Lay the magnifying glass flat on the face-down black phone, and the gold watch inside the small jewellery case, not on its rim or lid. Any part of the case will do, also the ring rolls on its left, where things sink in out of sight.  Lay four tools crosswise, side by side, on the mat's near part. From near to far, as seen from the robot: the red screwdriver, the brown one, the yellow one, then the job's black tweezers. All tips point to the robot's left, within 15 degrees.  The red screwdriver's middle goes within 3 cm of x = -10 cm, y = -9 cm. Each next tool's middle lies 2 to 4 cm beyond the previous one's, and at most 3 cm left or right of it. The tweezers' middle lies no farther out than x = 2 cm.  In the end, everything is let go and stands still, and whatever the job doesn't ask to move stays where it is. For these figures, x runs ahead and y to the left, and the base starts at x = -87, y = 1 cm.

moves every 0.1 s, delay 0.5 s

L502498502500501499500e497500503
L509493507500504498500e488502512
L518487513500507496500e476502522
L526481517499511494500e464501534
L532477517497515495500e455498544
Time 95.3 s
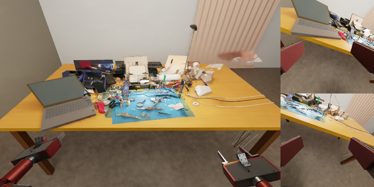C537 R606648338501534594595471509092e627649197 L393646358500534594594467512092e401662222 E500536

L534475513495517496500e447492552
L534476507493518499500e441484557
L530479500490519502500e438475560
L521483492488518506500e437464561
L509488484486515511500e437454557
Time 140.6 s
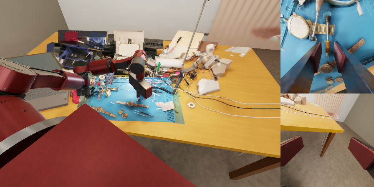C549 R644643252558534574581471450092e575644127 L500661382500600500558500419023e426612380 E537549

L501504500
L500503500
L500503500
L501503500e501506496
Le501506496
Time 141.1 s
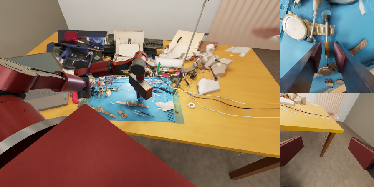C549 R644643252558534574581471450092e575644127 L500662382500600500558500419023e427614379 E537549

hold
hold
hold
L499500500500500500478
L500500500500499500478
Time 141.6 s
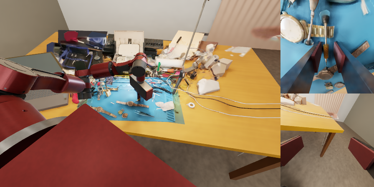C549 R644643252558534574581471450092e575644127 L501664381500600500558500419023e427616378 E537549

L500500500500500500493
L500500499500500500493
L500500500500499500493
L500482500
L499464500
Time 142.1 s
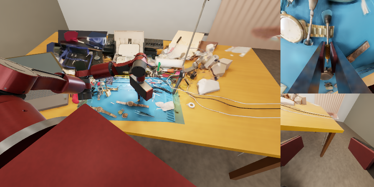C549 R644643252558534574581471450092e575644127 L501664381500600500558500419009e427616378 E537549

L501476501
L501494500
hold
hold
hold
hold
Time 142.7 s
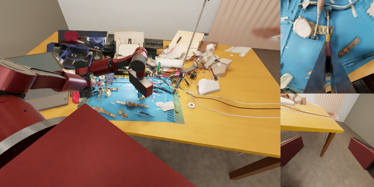C549 R644643252558534574581471450092e575644127 L501656382500600500559500419000e429613379 E537549

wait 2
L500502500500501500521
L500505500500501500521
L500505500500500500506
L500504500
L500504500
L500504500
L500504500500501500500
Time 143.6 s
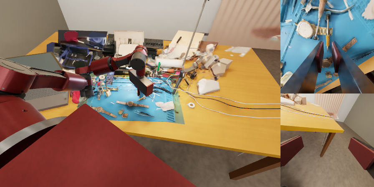C549 R644643252558534574581471450092e575644127 L501655382500600500558500419019e429613380 E537549

L500503500
L500503501
L500503500
L500503500
L500503500
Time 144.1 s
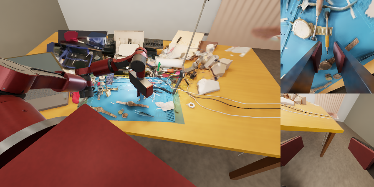C549 R644643252558534574581471450092e575644127 L501658381500600500558499419022e429614379 E537549

L500503500500501500500
L500503500
L500503500
L500503500
hold
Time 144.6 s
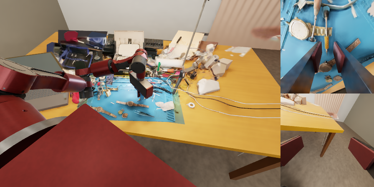C549 R644643252558534574581471450092e575644127 L501659381500600499558499418022e428614379 E537549

hold
hold
hold
L501501501500500500495
L501502503500499500495
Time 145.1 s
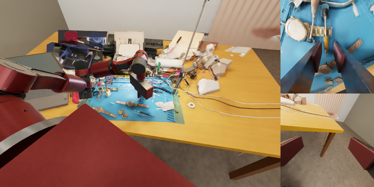C549 R644643252558534574581471450092e575644127 L501661381500600499557499418022e428615378 E537549

L500502503
L500502502500499500500
L500502502
L500502502
L500503501
L500503500
L500503500
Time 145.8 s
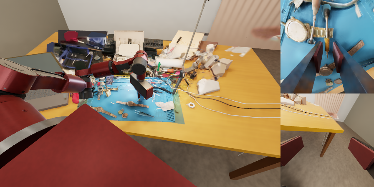C549 R644643252558534574581471450092e575644127 L501662382500600499558499418019e428615378 E537549

L500503500
L500503500
L500503500
L500502501
hold
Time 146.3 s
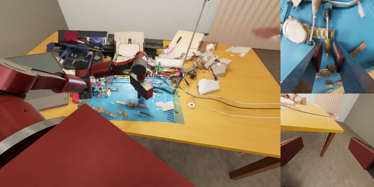C549 R644643252558534574581471450092e575644127 L501663382500600499558499419019e428615378 E537549

hold
hold
hold
L500501500500499500495
L501502500500499500495
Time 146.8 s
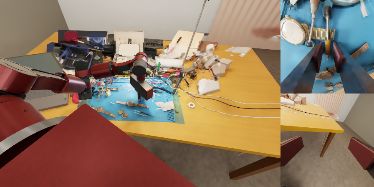C549 R644643252558534574581471450092e575644127 L501664382500600499558499419019e428616377 E537549

L501501500500500500493
L500500500500500500493
L500500500500500500495
L500500500500500500495
L500501500500500500495
L500500500500500500495
L500498500500500499505
L500497500
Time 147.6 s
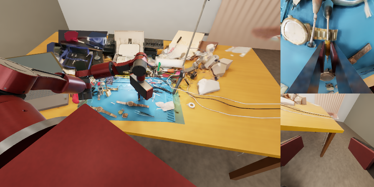C549 R644643252558534574581471450092e575644127 L501664383500600500559500419009e427616377 E537549

L500496499
L500495500
L500493500
L500491500
L500489500
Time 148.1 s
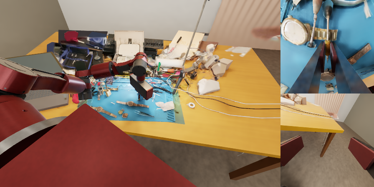C549 R644643252558534574581471450092e575644127 L501664383501600500559499419009e427616378 E537549

L500487500
L500492500
L500498500
hold
hold
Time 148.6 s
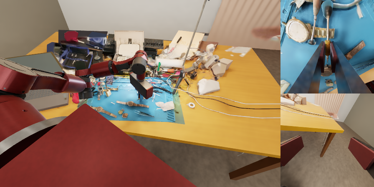C549 R644643252558534574581471450092e575644127 L501661382501600499558499419009e428615378 E537549

L501500499500503501500e503499501
L504501494500511502500e507496502
L508501489500521503500e512493503
L509501486499528504500e516490504
L510501484499531505500e518488505
L509502485499532505500e518487505
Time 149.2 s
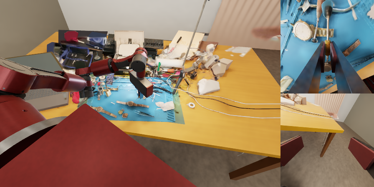C549 R644643252558534574581471450092e575644127 L501658382501600499558499418009e429613379 E537549

L507501487499529505500e516489504
L504501491499522504500e513491503
L502501494499514502500e507494502
L501500498500505501500e503498501
hold
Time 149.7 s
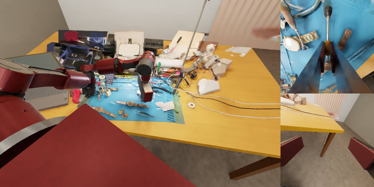C549 R644643252558534574581471450092e575644127 L505659376493600500514501401009e435609381 E537549

hold
hold
hold
L500501500
L501502500
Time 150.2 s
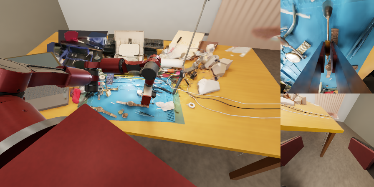C549 R644643252558534574581471450092e575644127 L506660372488599501485500401009e440606382 E537549

L501503500e503519488
L500504500e504525484
L500505498
L500504500
L501502500e503514490
L500502500e504517487
L500504499
L500504500
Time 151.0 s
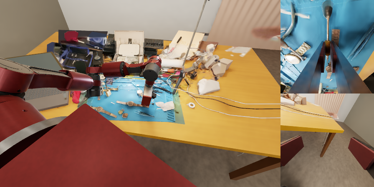C549 R644643252558534574581471450092e575644127 L507661372488599502485500401009e442611378 E537549

hold
Le503510492
L500502500e503512490
L500502499
hold
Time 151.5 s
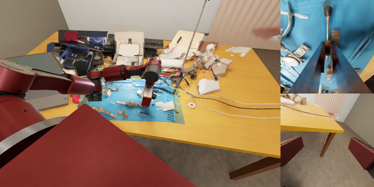C549 R644643252558534574581471450092e575644127 L507662372488599502485500401009e443616375 E537549

hold
hold
hold
L500499500500500500514
L500499500500500500506
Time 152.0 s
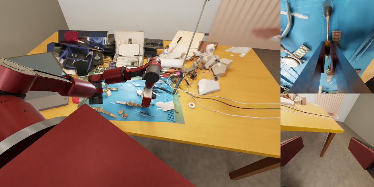C549 R644643252558534574581471450092e575644127 L507663372488599502485500401009e443619372 E537549

hold
hold
L500496500
L500492500
L500478500e509496500
L501465500e513491502
